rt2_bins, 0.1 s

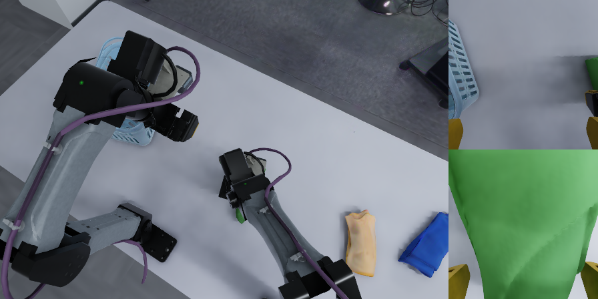R 241 34 37, 27 5 -96, 25 -97 2, 84. L 247 249 270, 42 -1 -91, -1 -100 0, 89. Camera 51 -7 803, 33 20 -92, 52 -86 0

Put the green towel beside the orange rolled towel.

0 128 128 128 128 127 128 47 128 128 128 128 128 128 9
